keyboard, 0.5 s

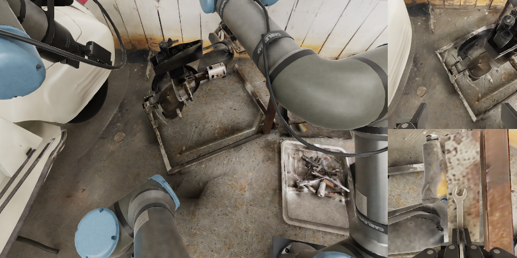R 130 530 731, -4 99 14, 96 -1 29, 7. L -279 342 393, 9 89 45, 99 -2 -14, 88. Camera 944, -6 87 49, 100 7 0

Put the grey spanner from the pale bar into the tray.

R> d6 r23 s5 x7
